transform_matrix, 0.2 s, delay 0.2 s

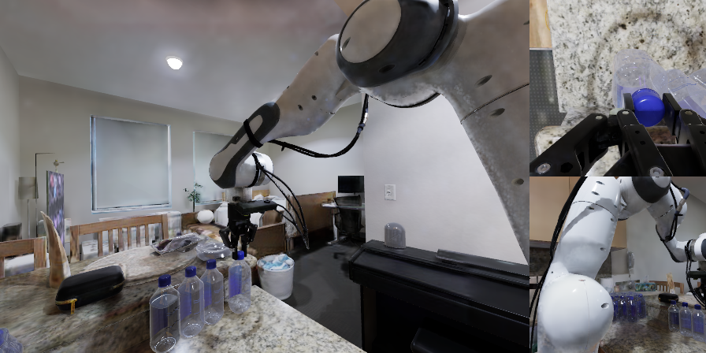R 626 -66 191, 0 1 -100, 5 100 1, 32. Camera 109 326 435, 71 -70 1, -70 -71 -2
matrix: -0.999 0.047 0.004 0.626 0.047 0.999 0.007 -0.066 -0.004 0.007 -1.000 0.191; gripper: 0.032

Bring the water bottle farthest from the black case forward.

matrix: -0.999 0.047 -0.008 0.538 0.047 0.999 0.003 -0.033 0.008 0.003 -1.000 0.197
